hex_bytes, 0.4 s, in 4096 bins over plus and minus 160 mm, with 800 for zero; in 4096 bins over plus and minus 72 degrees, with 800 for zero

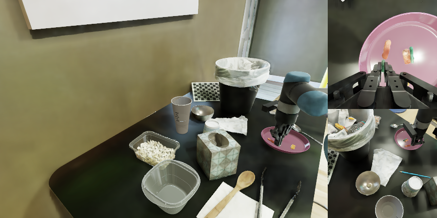R 476 524 653, 1 100 0, 88 -1 48, 6. Camera 553, -2 47 88, 100 4 0

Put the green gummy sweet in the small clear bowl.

B9167B58D80A879876FFF
